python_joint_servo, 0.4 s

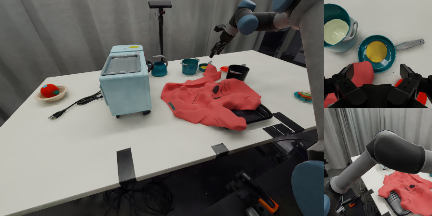R joints -213 -37 54 -122 -71 -51, 845 -297 118, 38 15 -91, 34 -94 -1, 84. Camera 145 386 407, 72 -29 -63, -40 -92 -4
arm.servo_j([-3.722, -0.639, 0.950, -2.133, -1.231, -0.885])
arm.gripper.move(0.084)

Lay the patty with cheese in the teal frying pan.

arm.servo_j([-3.735, -0.685, 0.995, -2.135, -1.227, -0.898])
arm.gripper.move(0.085)
